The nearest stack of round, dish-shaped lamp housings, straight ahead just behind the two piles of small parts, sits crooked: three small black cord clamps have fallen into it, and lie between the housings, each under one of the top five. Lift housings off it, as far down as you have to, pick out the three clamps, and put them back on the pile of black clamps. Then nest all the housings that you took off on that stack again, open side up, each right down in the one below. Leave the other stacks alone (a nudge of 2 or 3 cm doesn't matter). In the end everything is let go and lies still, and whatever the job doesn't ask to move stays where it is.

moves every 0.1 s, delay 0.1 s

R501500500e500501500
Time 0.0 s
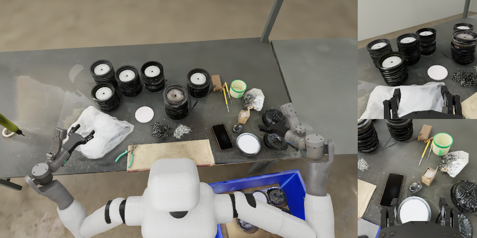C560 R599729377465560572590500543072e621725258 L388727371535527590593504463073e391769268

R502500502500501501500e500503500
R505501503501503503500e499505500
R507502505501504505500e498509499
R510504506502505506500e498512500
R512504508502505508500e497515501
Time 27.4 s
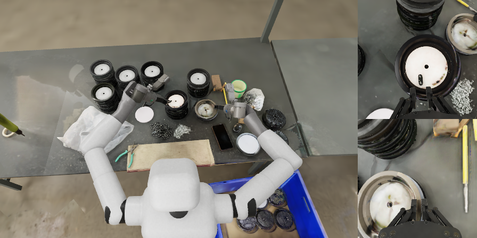C560 R552785436470575559595527515009e609724327 L479764435545580540573493432019e407718343

L513517508
L507519505
L501516502e501498500
L501512499e499495499
L498506501501500501481
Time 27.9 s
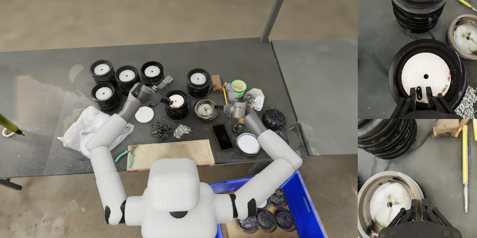C560 R552785436470575559595527515009e609724327 L484771437546579539572492432019e411719345

L498506500500500501481
L499505499499500500490
L499504499499500500493
L499504499500500501493
L499504499500500501493
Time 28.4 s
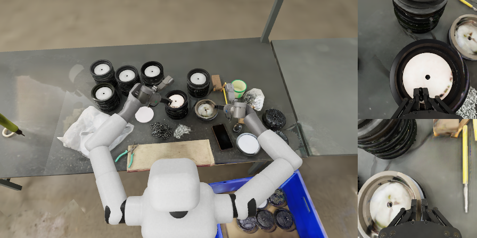C560 R552785436470575559595527515009e609724327 L484771438546579540572492431008e411718345

L499504498
L499504498
L499503499
L499503499
R500500500500500500522 L499493498
R500500500500500500522 L499482498
R498486500500500500518 L499469493500498500493
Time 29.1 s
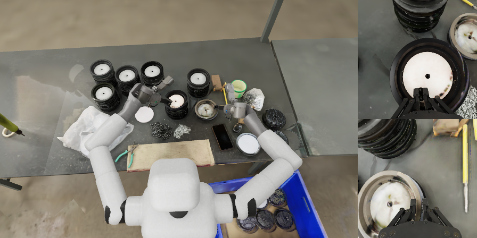C560 R552785436470575558595527515025e609723328 L483770437545580539573493432008e409718344

R496471501500499500505 L499460488502497499493
R475456503501496500500 L495477470504496500493
R457451503502494499500 L491496455504494500493e458508473
R440454503502491499500 L491522448503494500493e459512469
R438458503501491498500 L489534453504493502493
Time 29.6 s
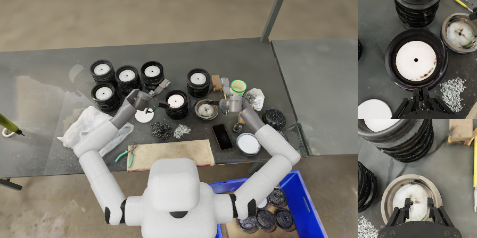C560 R541772436469577555595525519029e605720332 L480764424541579546579495438008e399719338

R437464502501491498500 L493548459502493502493
R436467503502491498500 L496553465502493501493
R447477502501494499500 L497554476501494500493
R459485502501496499500 L498552485501496501493
R480492502 L498537493
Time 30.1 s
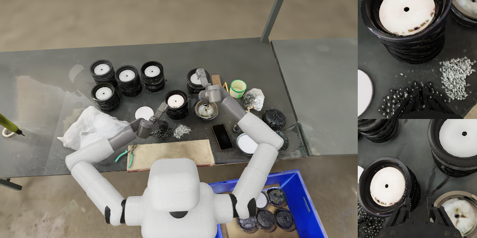C560 R511759437465579551592521532029e590715344 L475790408532577555586501449008e389729328

R492495500 L500524496e501517496
R501496501 L502508500e501512498
R500496501 L502501500
R500496501 L501496502
R500496501 L501496503
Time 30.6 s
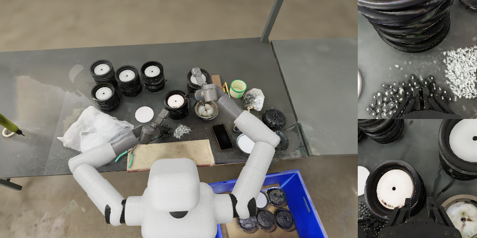C560 R509759437465579551592520533029e588714346 L475797406532578555586501449008e389734327

R500497500 L501496502
R500498500 L500497502
L500498501
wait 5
R495509506 L500499500500500500514
R490518512 L500499500500500500513
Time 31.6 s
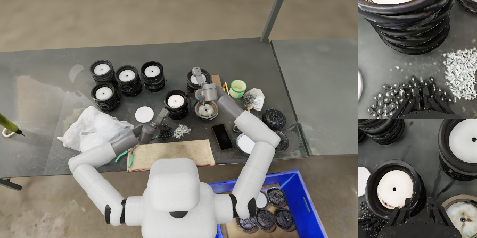C560 R509758439464578551592520533029e586715347 L476796407532577555586500449009e389734327

R487525513 L499490499500500500511
R489526512500501500500 L497481498
R494518508 L495467498
R497511503 L494459496
R499505502500500500470 L495463498
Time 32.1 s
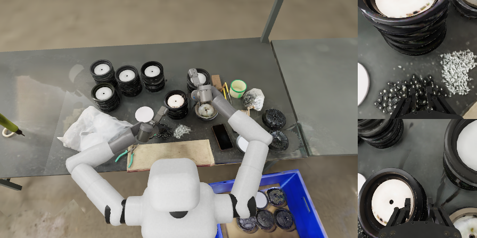C560 R505766444464578552592521533029e582718349 L474785405532578554586500449019e388731326

R499504501500500500471 L496473499e496497496
R500504500500500499482 L497487499e498502498
R500503500500500499492 L500497500
R499502499500500500492 L500502499
R499503499500500500492
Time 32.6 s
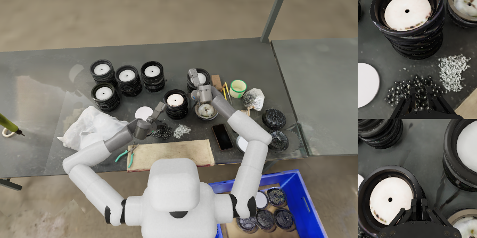C560 R505767444464577552592520533009e581718349 L473778405532577555586501449019e386729325

R499502499
hold
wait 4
R500493500
R499485500
R501471501
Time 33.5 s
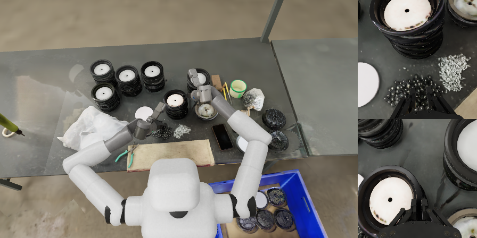C560 R505766443465578551592520533009e582717348 L473778405532577555586500449019e386729325

R503460503
R524464502502500502492
R545475499503500503492
R562491497503501503492
R562500493503500503492
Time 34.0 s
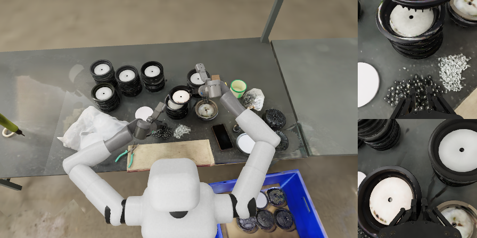C560 R516755442463577553592521534009e589713344 L473778405532577555586500449019e386729325

R563512492503500503492
R561517493503500503492
R556527494502500503492e532504470
R551534494502500503492e526505472
R535534495
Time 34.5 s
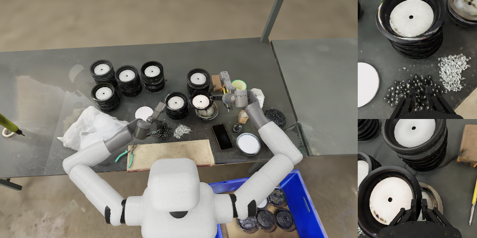C560 R548767437458572556590523537009e608717329 L473778405532577555586500449019e386729325

R518529498
R504514500
R504503501
R502496503
R502496503
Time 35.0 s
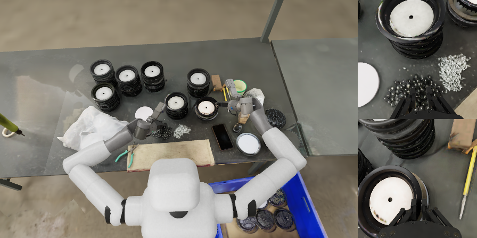C560 R552775436459572555590524537009e611719326 L473778405532577555586500449019e386729325

R502496503
R501495502
R501496502
R501497502
R500498501
hold
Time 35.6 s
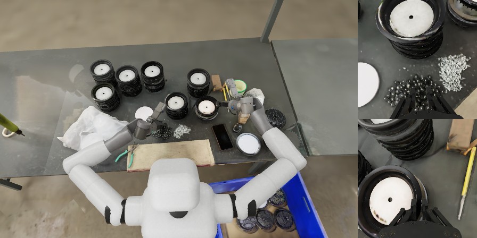C560 R552774436459572556590524536009e611720326 L473778405532577555586500449019e386729325

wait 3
R500503500503498500492
R501505500505497499492
R501514498
R499517497
R499516497
R499513498
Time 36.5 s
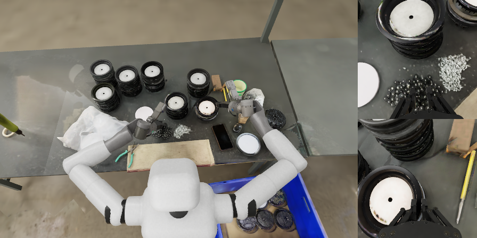C560 R553777437458569559589521540009e612720325 L473778405532577555586500449019e386729325

R499509499499499500522
R499506499499500500522
R498491499499500499518
R496478498
R476467500498500500500
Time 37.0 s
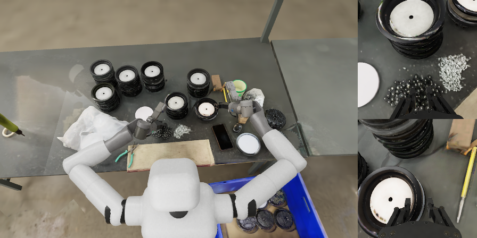C560 R552775436458570558589521540029e610720327 L473778405532577555586500449019e386729325

R459467500497501499500
R440473498496500499500
R435480498495501498500
R432487498495500498500
R432490498496500498500
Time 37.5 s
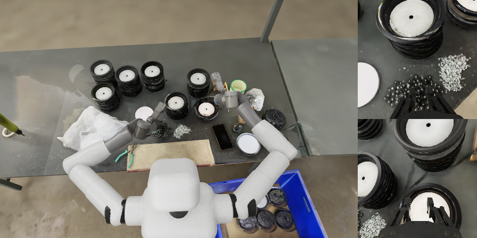C560 R529764437461575554591523534029e602717335 L473778405532577555586500449019e386729325

R447495499497500498500
R460498499
R482501500
R493502499
R500502500
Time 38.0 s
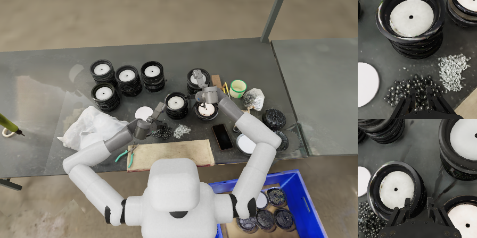C560 R510761437462577552592522533029e589715345 L473778405532577555586500449019e386729325

R500503499
R500503499
R500503499
R500502499
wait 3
R495511505499501500500
R491522511
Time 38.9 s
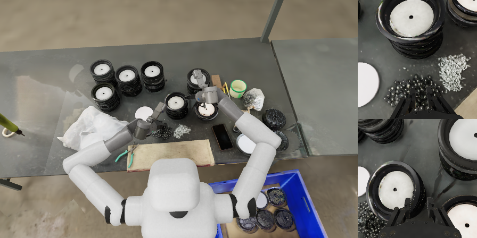C560 R509762438463577551592522533029e589716345 L473778405532577555586500449019e386729325

R489527513
R490525513
R493515509
R497508504
R500502503500500500470
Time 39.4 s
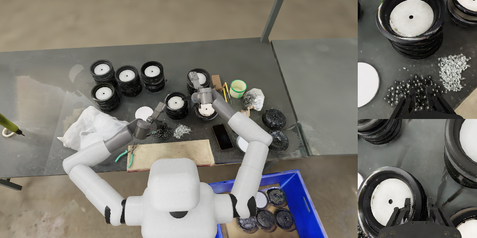C560 R505772443463578551592522532029e582719349 L473778405532577555586500449019e386729325

R500502502500500500470
R500501501500500500482
R500501500500500500492
R500501500500500500492
R500501500500500500492
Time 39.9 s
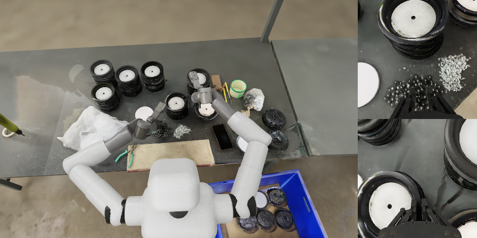C560 R505772444463578551592522533009e582719349 L473778405532577555586500449019e386729325

R500492500
R499483501
R508474500501501501492
R517469500501502501492
R542477497501505501492
R557484495501507501492
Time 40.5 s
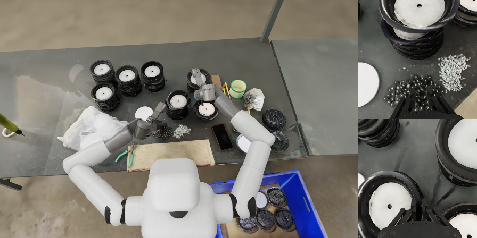C560 R512764442464578552593523530009e588716345 L473778405532577555586500449019e386729325

R568494494501508501492
R565498492501508502492
R564507492500508502492
R563514492500507501492
R545520494500505501492
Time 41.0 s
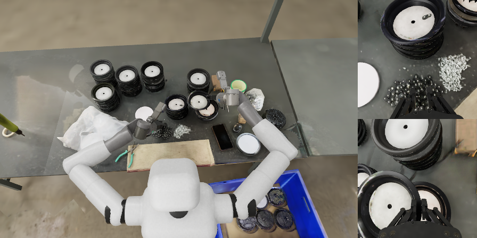C560 R545766437471577556596524517009e605717333 L473778405532577555586500449019e386729325

R527523496500504501492
R509515497
R504505498
R500498500
R500497500
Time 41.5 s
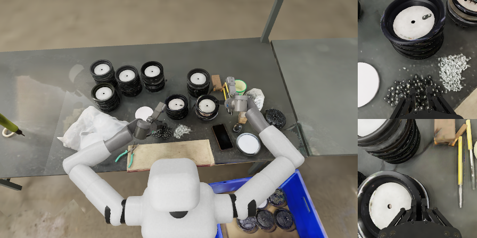C560 R552772436472577557596524514009e609719328 L473778405532577555586500449019e386729325

R500497501
R501497501
R501498501
R500498501
R500498501
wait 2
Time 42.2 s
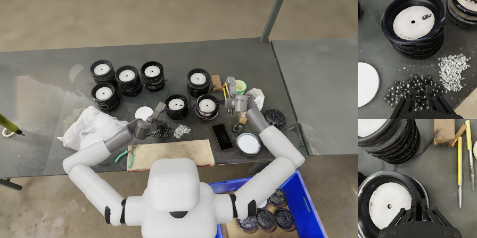C560 R552772436472577557596525514009e609719328 L473778405532577555586500449019e387729326

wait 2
L502491504500503500508
L504482507500507500508
L510476519501513499506
L515477528501518499500
L517484532501520500500
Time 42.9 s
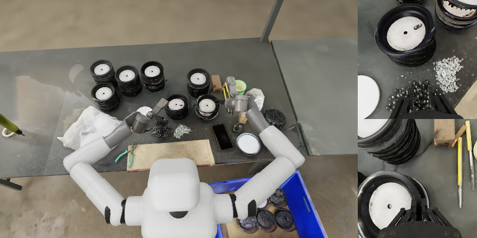C560 R552772436472577557596525514009e609719328 L478772410542577547575500434027e390725330

L517489532501521500500
L517497531499521500500e525472525
L516499533500521500500e532471527
L514502535501520502500
L515505536500519502500
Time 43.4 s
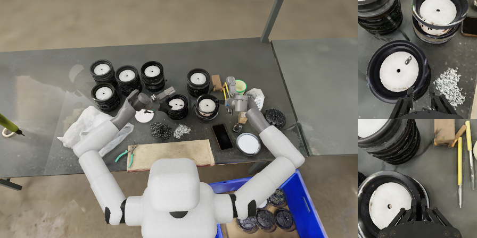C560 R552772436472577557596525514009e609719328 L489770425559576527543499410027e404717341

L513506530500514501500
L509506525501508501500
L503504514501503501500
L500503505
L497502501
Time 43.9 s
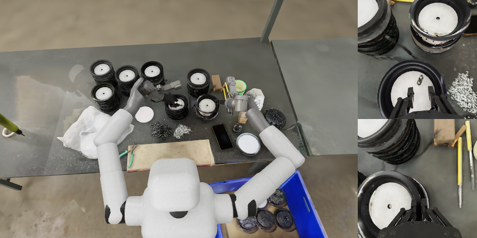C560 R552772436472577557596525514009e609719328 L494771434562576519529500404027e421714348

L499501500
L499501499
hold
L508507501
L517512504
